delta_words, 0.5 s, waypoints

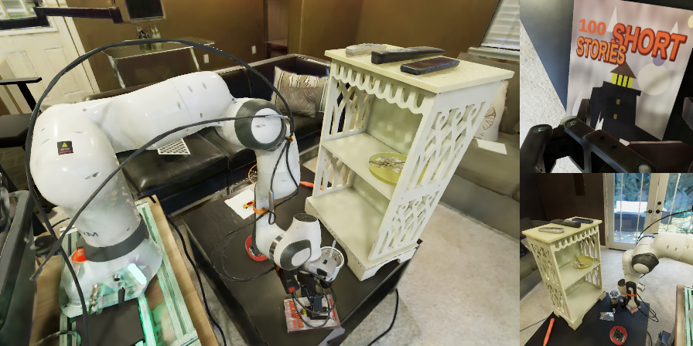R 153 888 437, 7 95 -30, -23 31 92, 83. Camera 912, -1 59 81, 100 2 0

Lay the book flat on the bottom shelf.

R right 13 down 3 near 45 tipaway 1 ccw 1 close 1
